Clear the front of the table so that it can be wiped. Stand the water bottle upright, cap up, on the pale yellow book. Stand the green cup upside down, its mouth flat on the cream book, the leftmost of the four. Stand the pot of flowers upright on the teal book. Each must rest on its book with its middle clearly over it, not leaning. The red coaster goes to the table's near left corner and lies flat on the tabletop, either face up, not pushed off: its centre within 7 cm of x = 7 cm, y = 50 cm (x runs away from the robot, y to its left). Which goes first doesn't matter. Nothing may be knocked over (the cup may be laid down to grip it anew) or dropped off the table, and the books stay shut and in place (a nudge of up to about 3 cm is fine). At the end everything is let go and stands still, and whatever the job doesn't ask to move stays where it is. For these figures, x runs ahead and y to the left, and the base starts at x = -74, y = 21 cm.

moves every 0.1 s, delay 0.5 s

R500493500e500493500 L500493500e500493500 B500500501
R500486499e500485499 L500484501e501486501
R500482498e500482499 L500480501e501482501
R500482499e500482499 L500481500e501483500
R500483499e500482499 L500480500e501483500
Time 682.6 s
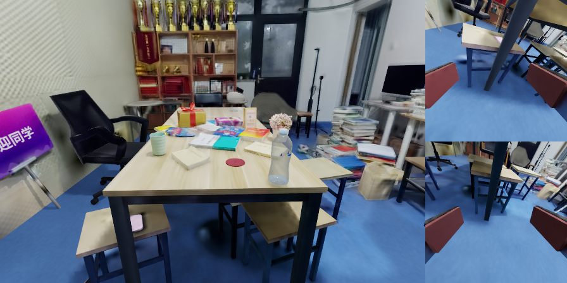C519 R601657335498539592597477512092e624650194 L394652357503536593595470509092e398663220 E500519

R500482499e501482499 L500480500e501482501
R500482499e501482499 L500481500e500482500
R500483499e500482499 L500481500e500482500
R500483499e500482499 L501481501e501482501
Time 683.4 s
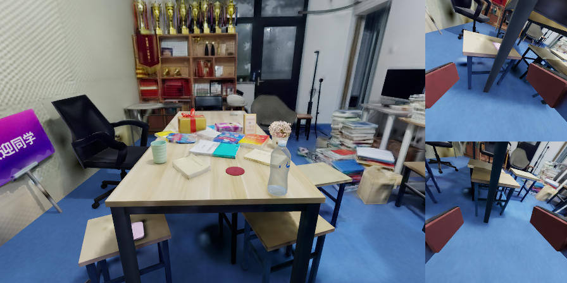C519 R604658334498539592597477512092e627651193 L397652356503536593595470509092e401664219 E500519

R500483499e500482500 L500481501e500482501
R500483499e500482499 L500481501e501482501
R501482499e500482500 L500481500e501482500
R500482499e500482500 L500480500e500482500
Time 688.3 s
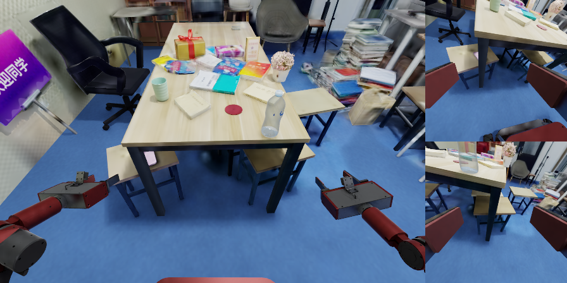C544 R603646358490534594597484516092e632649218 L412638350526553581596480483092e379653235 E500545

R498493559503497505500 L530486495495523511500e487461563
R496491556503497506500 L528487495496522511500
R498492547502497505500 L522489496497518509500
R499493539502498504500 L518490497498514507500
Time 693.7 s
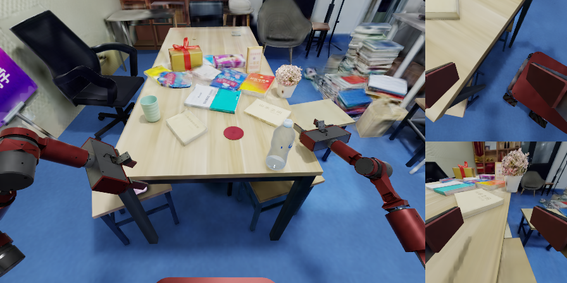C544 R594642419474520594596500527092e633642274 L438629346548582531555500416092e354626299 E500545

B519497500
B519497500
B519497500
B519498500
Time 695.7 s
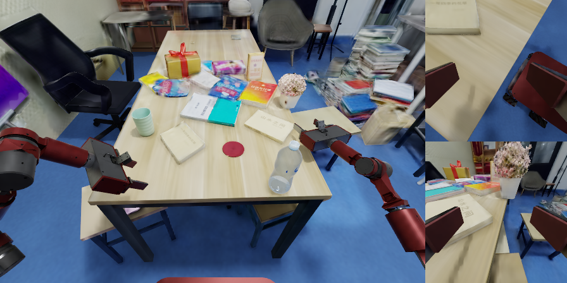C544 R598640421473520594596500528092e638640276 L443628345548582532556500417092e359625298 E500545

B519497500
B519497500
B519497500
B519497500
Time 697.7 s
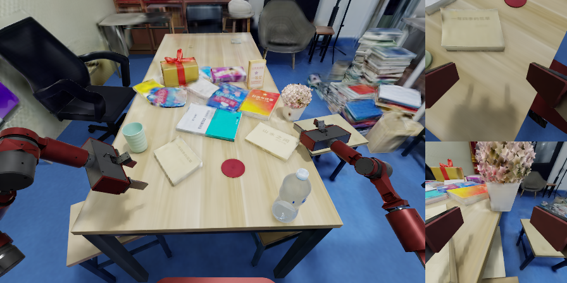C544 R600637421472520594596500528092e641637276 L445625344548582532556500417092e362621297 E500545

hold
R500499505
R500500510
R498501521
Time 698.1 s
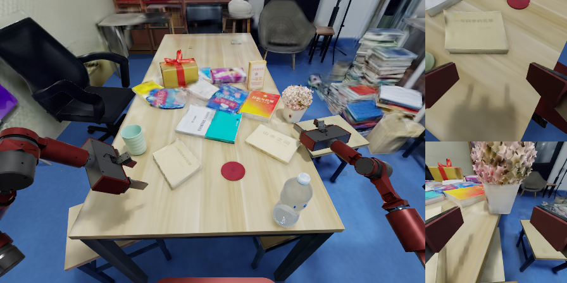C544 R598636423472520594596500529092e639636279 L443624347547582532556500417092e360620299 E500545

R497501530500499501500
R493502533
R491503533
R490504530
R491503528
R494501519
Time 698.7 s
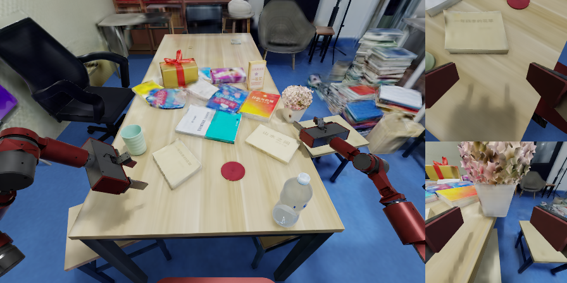C544 R599637430472520594596499529092e639633285 L443624347547582532556500417092e360620299 E500545

R495500511
R498501505500500500460
R499499501500500500460
R500499500500500500460
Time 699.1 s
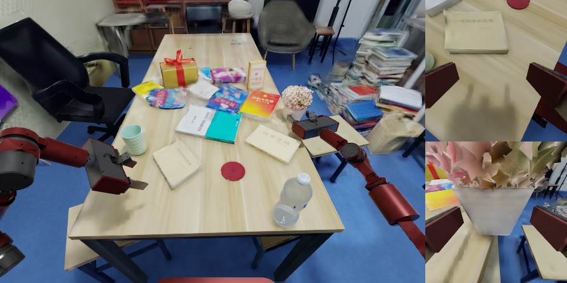C544 R596639443471520594596500529092e635627297 L443624347547582532556500417092e360620299 E500545

R500499500500500500460
R500500500500500500460
R500494500
R500488500
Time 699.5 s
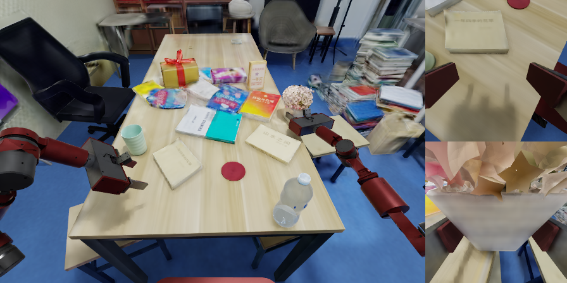C544 R594639448471520594596500529069e631625301 L443624347547582532556500417092e360620299 E500545

R501480501
R501473501
R501479500
R501485500
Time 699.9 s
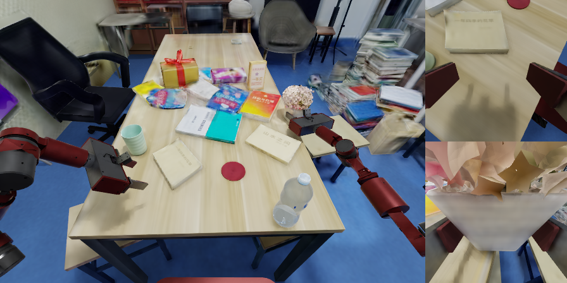C544 R594639448471520594596500529069e631625301 L443624347547582532556500417092e360620299 E500545

R500494500
Re495502499
Re495502499
hold
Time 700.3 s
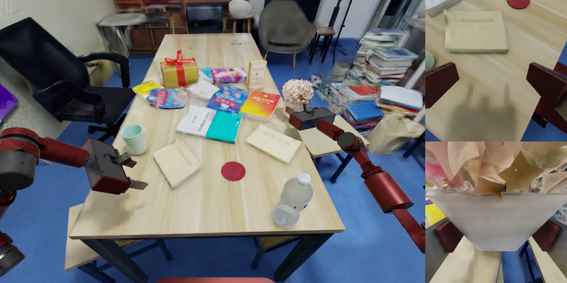C545 R593638441472520594596501528070e630631294 L442631343548582531555500416092e358628296 E500545

hold
hold
hold
hold
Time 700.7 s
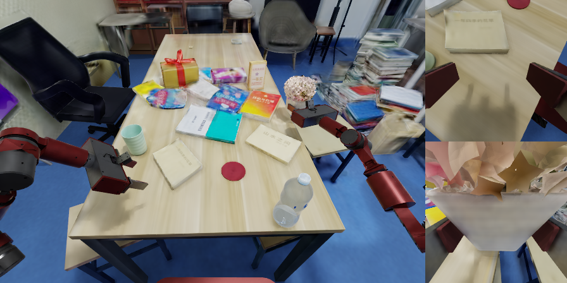C545 R595636441473520594596500527070e630631294 L442631343548582531555500416092e358628296 E500545

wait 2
R498497498500498500490
R495494496500496500490
R488487492500492500490
R481482489500488500490
R472477486500485500490
R464473483500483500490
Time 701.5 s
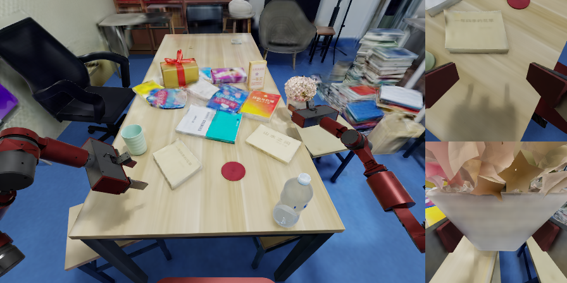C545 R595636441472520594596500528070e631631294 L442631343548582531555500416092e358628296 E500545

R458472483500485501490e491495509
R453475484500487501490e484497510
R447479487500490500490
R442481489500493500490
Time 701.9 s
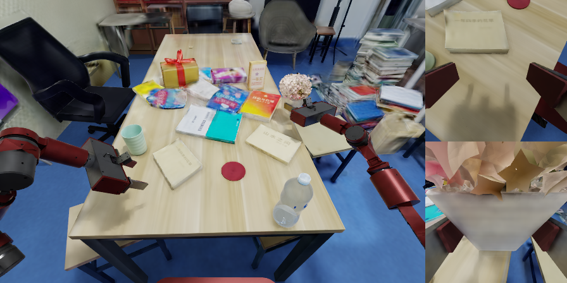C545 R586630437459520589591500542070e632629295 L442631343548582531555500416092e358628296 E500545

R440486492500497499490
R437489495e462504509
R437494496501502500490e453507506
R437500496500503500490
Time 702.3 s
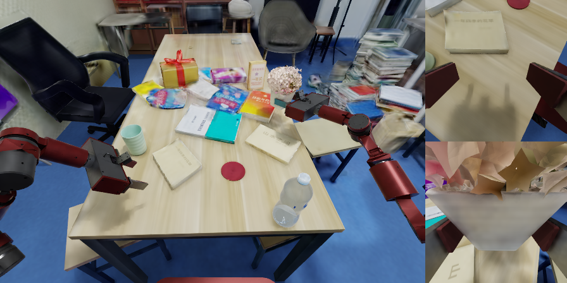C545 R569619430441520579580500560070e630627299 L442631343548582531555500416092e358628296 E500545

R445506496500502499490
R450510496501502500490
R464517497e465509492
R474522496e473510490
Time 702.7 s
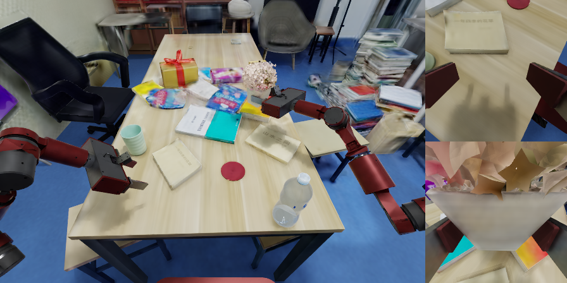C545 R543614428439520576578500562069e618626304 L442631343548582531555500416092e358628296 E500545

R482530497
R488536498
R493537498
R494534498
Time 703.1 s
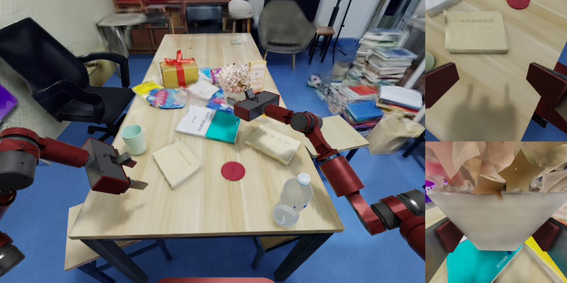C545 R523616427442520579580500560069e603628305 L442631343548582531555500416092e358628296 E500545

R496524499
R498515500
R499510500
R500508500e494503496
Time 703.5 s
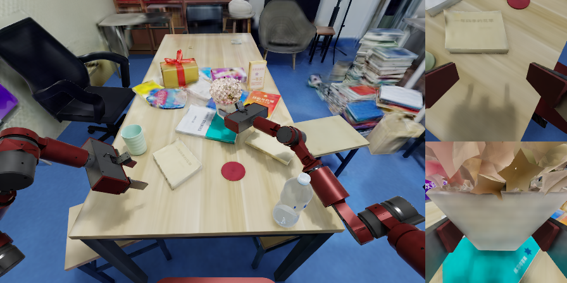C545 R514631426442520579580499559069e595633301 L442631343548582531555500416092e358628296 E500545

R500504500e495502497
R499502499
hold
hold
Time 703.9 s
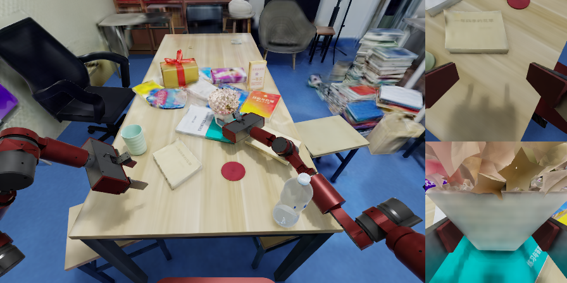C545 R513641426442520579580500559069e594634299 L442631343548582531555500416092e358628296 E500545

R500500500499501500523
R500499500500501500523
R500499500501500500513
hold
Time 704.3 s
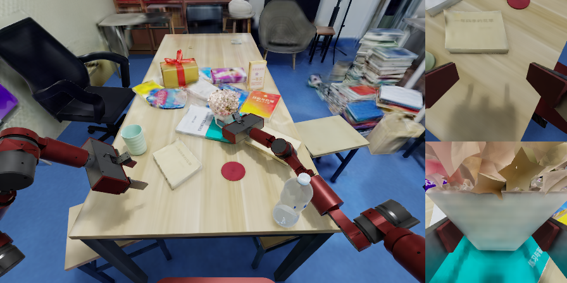C545 R513641426442519579580499559069e593635299 L442631343548582531555500416092e358628296 E500545

hold
hold
R503498496499500499500
R507496491
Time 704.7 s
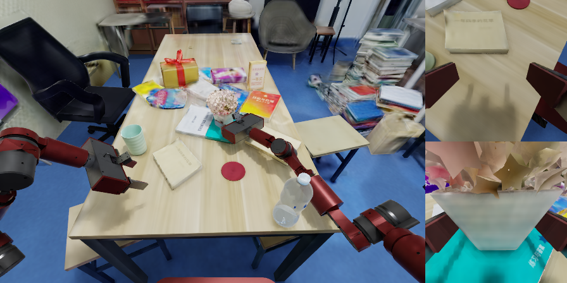C545 R513641426442519579581499559092e593635298 L442631343548582531555500416092e358628296 E500545

R515492481498500498500
R521488472497500498500
R525487470497500496500
R525487470496500496500
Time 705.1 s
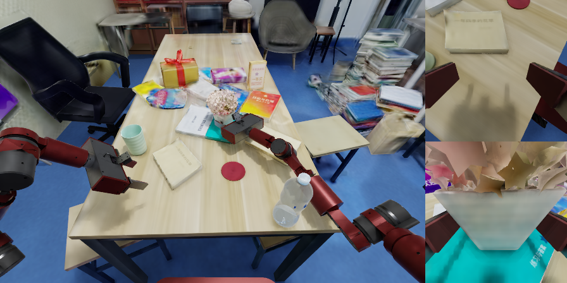C545 R512641426442519579581500559092e593636298 L442631343548582531555500416092e358628296 E500545

R528488468497498497500
R530488465498496498500
R537490462499493499500
R539491460499491499500
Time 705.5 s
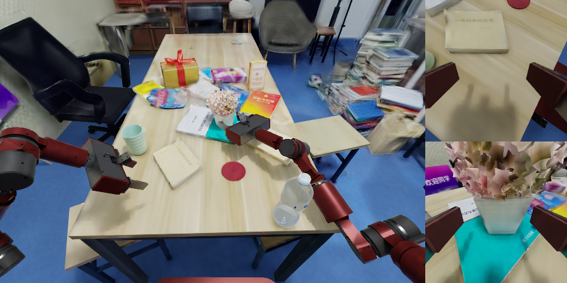C545 R518636416442524578580501559092e598640292 L442631343548582531555500416092e358628296 E500545

R542493460499491499500
R541493460500490500500
R542493460500490500500
R541493461499490500500
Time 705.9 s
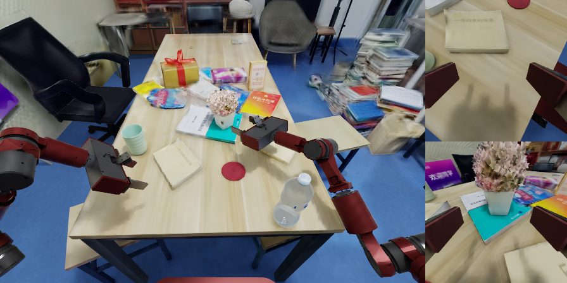C545 R530631401439529574577500563092e609644285 L442631343548582531555500416092e358628296 E500545

R543495461500490500500e537494472
R541494460500489501500e533494471
R538494459499488501500
R537493457500488500500
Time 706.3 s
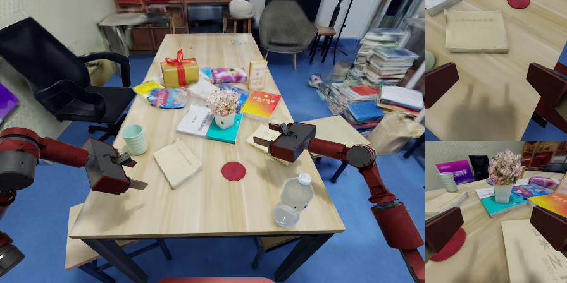C545 R547628383429530564567500574092e630644275 L442631343548582531555500416092e358628296 E500545

R532494455500488500500
R530493452500487500500
R522493451500487500500
R517492448499486501500
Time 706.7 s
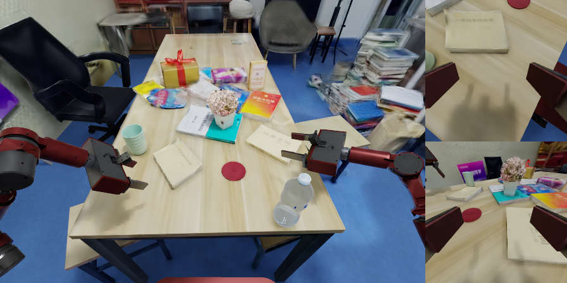C545 R564625366419529551554501584092e646642263 L442631343548582531555500416092e358628296 E500545

R508492450499486501500
R501493452500486500500e505497487
R496494462500489500500e500501491
R493495470500492501500
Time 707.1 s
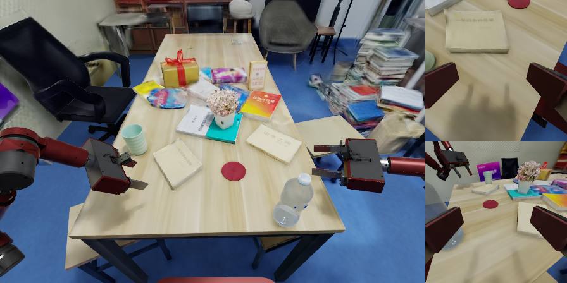C545 R577622346411529535537500593092e658637252 L442631343548582531555500416092e358628296 E500545

R493497480500495500500
R495498489500497500500
R498498495
hold
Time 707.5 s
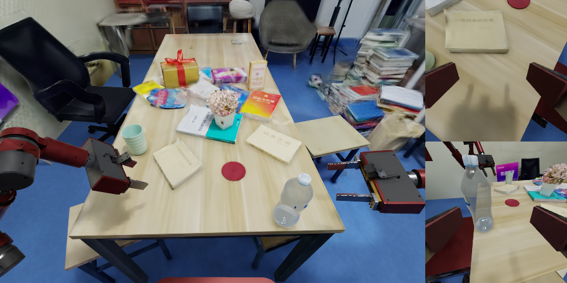C545 R579619325406529516517500599092e663634245 L442631343548582531555500416092e358628296 E500545

hold
hold
R495502500
R490504500
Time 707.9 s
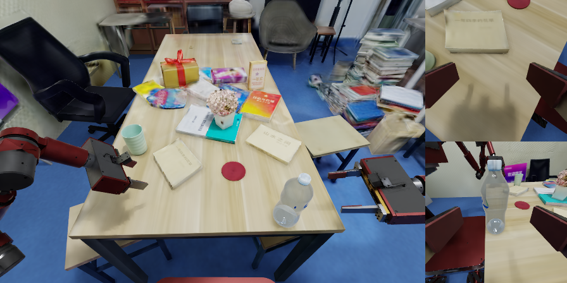C545 R577618317405528510510501599092e663635244 L442631343548582531555500416092e358628296 E500545

R480507500
R471510501501499500500
R468510502
R466509502
R468508502
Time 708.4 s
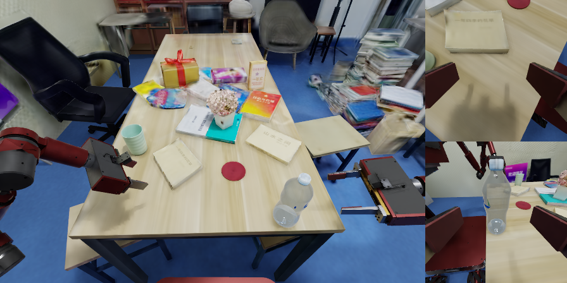C545 R576618317405529509510501600092e662635244 L442631343548582531555500416092e358628296 E500545

R471507502
R480505501
R488502501
R494501501500500500460
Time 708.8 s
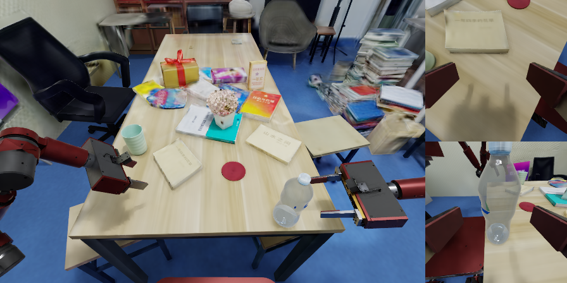C545 R564623317405529508509500600092e657639246 L442631343548582531555500416092e358628296 E500545

R499500500500500500460
R500499500500500501460
R500499500500500500460
R500499500500500500460
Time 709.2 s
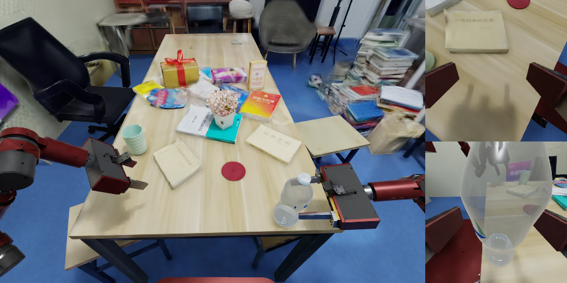C545 R553626318405529508508500600092e651643249 L442631343548582531555500416092e358628296 E500545

R500499500500500500460
R500494500
R500488500
R500479500
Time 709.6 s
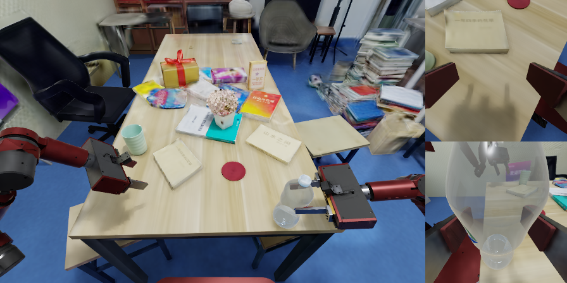C545 R552627318405529508508500600065e650644250 L442631343548582531555500416092e358628296 E500545

R500473500
R500479500e497497512
R500487500e496499508
R499493500
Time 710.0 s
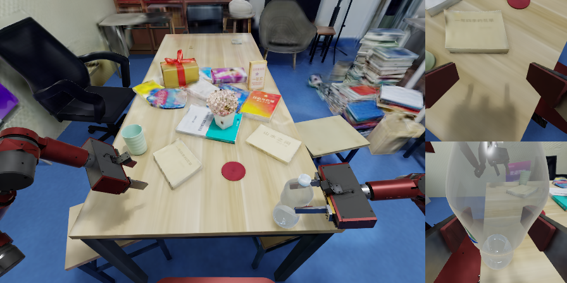C545 R552625318405529508509500600065e650643251 L442631343548582531555500416092e358628296 E500545

R500498500
hold
hold
R500499506
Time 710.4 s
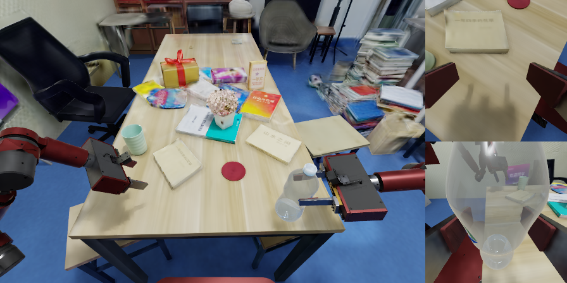C545 R552616318405528509509500600065e650642256 L442631343548582531555500416092e358628296 E500545

R500498512500502500490
R501496525500504500490
R502494536500505500490
R503492548500506500490
R504491557500507501490
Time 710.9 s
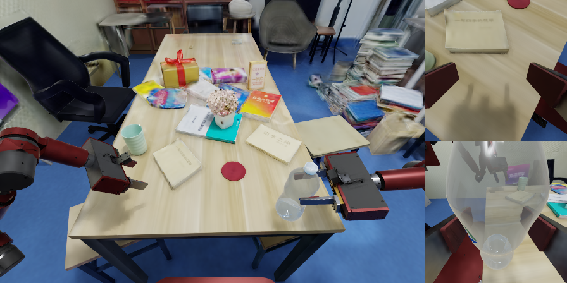C545 R552615319405529508509500600065e650641257 L442631343548582531555500416092e358628296 E500545

R504490561500508501490
R503490561500509500490
R503490561500509500490
R504490562500509500490
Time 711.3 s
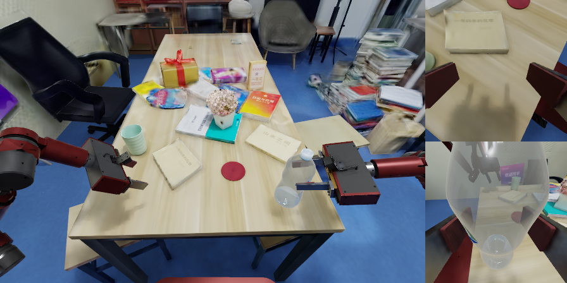C545 R554614331405529514515500599065e648640264 L442631343548582531555500416092e358628296 E500545

R505491561500509500490e480487531
R504491560500509500490e479487530
R502497552500508500490
R502501545501507500490
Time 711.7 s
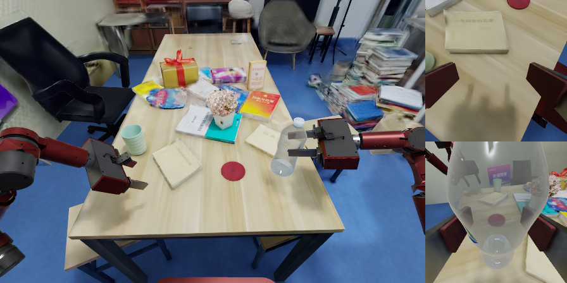C545 R556610357408529526527501596065e643636278 L442631343548582531555500416092e358628296 E500545

R502507533500505500490
R501513522
R501521515
R501527512
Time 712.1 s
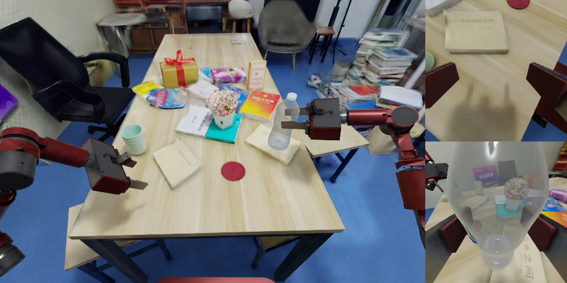C545 R558607383412529538540501592065e636631291 L442631343548582531555500416092e358628296 E500545

R500523507e489507497
R500516503e491507496
R499512501
R499508500
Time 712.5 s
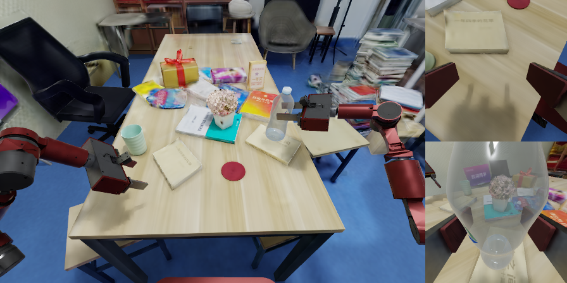C545 R560612397415529543545500589065e631628296 L442631343548582531555500416092e358628296 E500545

R500504500
hold
hold
hold
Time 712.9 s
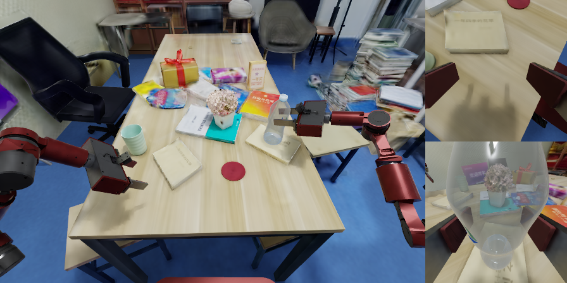C545 R560621400415529544546500589065e628631295 L442631343548582531555500416092e358628296 E500545

R500499500500500500527
R500499500500500500527
R500500500500500500516
hold
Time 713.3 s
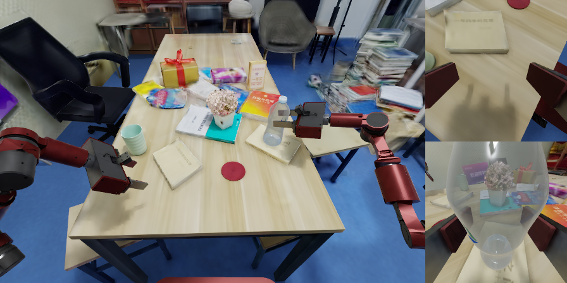C545 R560622400415529544545500589065e627631295 L442631343548582531555500416092e358628296 E500545

hold
hold
R505498498 L506499502
R510496495 L512500504499501501500
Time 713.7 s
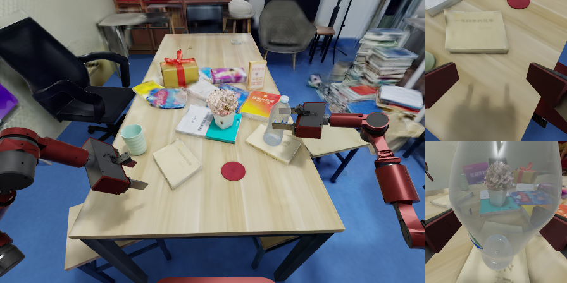C545 R560622400415529544545500589091e627631295 L442631343548582531555500416092e359628296 E500545

R521493490 L527501509499503501500
R530490486500500499500 L540501514500505501500
R537488482499501497500 L551502518500507501500
R541487480498501496500 L557503520499507501500
R534488484498499496500 L560505519498508502500
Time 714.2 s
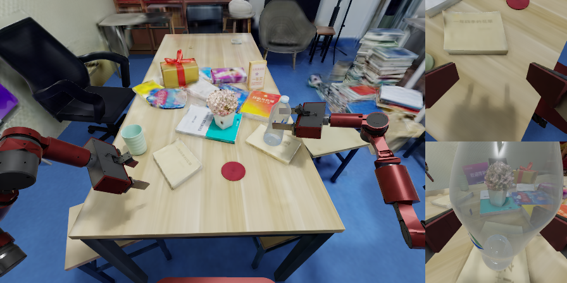C545 R560622399415528543545500589091e628631294 L444631343548582531554500416092e361627298 E500545

R526488486499499497500 L560505519499509502500
R515489491499499498500 L560506518499509502500
R504493495499499498500 L559508518499509503500
R502496498 L560508515499511504500e558484512
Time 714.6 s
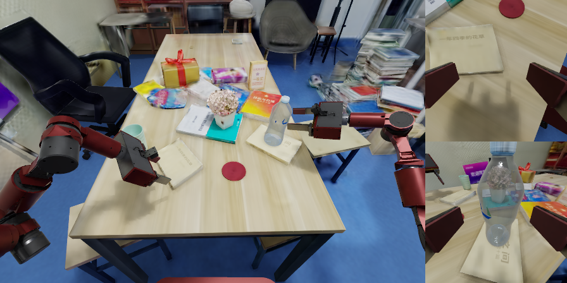C545 R573617392415531543546500589091e637630291 L462633349548584526547500412092e375625307 E500545

L559511514498512504500e561482508
L555515512498511505500
Re495501502 L554515509499512505500
Re495501502 L542514506499511505500
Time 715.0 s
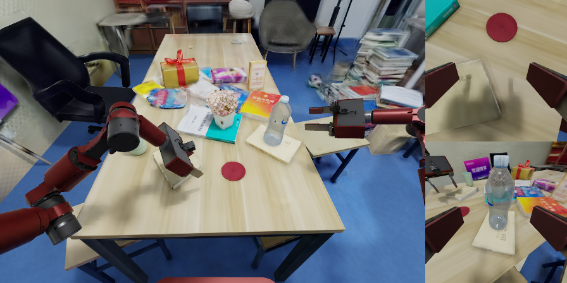C545 R582613387416535541544501590091e644627289 L488637358548586518535500406092e396619316 E500545

L534513503499510505500e544479497
L522510501500507504500e533488494
L514505499500504502500
L505502500
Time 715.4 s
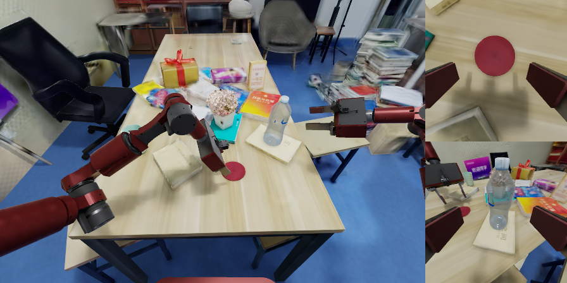C545 R583612386416536541544500590091e644627289 L512644363543590508518500402092e419611319 E500545

hold
hold
hold
L503501501
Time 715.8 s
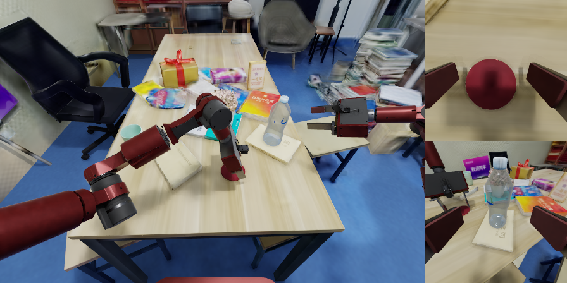C545 R583612387417536542545500589091e644627289 L524649364538592501505499400092e435603319 E500545

L506503502
L504508502
L501513500
L500511500
L500508500e504508494
